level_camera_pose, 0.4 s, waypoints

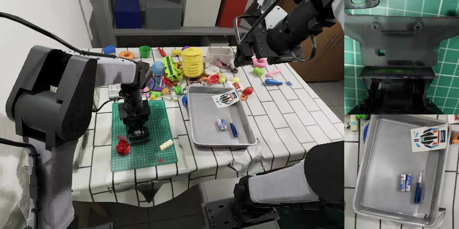R 229 256 402, -8 88 48, 98 -1 19, 94. L -93 555 404, 0 100 0, 96 0 28, 40. Camera 578, 6 77 64, 100 -7 0
R557564350492588548598499519094 L477639351500600500596500528040

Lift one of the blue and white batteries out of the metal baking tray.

R559580354485592537579488560094 L471622348499600497598501522030
